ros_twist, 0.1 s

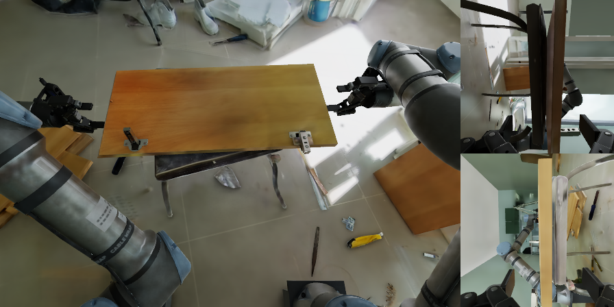R 571 -313 469, -11 99 -1, -1 -1 -100, 87. L 519 384 449, 0 -100 -4, 1 -4 100, 87. Camera 104 2 1027, 45 -1 -89, 0 -100 1

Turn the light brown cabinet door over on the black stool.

right_twist: {linear: {x: 0.000, y: 0.000, z: 0.000}, angular: {x: 0.00, y: 0.00, z: 0.00}}
right_gripper: {position: 0.087}
left_twist: {linear: {x: 0.000, y: 0.000, z: 0.000}, angular: {x: 0.03, y: 0.00, z: 0.02}}
left_gripper: {position: 0.088}
